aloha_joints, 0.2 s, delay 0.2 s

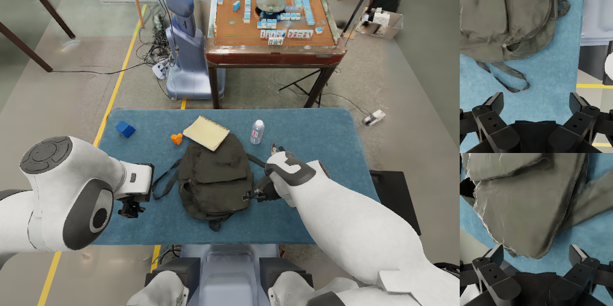R joints 52 9 -47 -151 65 125 -99, 348 -102 84, -17 65 -75, 2 -75 -66, 85. L joints 1 -41 1 -153 0 112 45, 330 258 316, 0 0 -100, -100 -2 0, 85. Camera 225 -18 890, 39 1 -92, 0 -100 -1
[0.016, -0.710, 0.011, -2.666, 0.007, 1.953, 0.791, 1.00, 0.905, 0.160, -0.815, -2.639, 1.131, 2.180, -1.729, 1.00]

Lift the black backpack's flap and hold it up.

[0.016, -0.710, 0.011, -2.666, 0.007, 1.953, 0.791, 1.00, 0.897, 0.192, -0.806, -2.626, 1.147, 2.166, -1.748, 1.00]
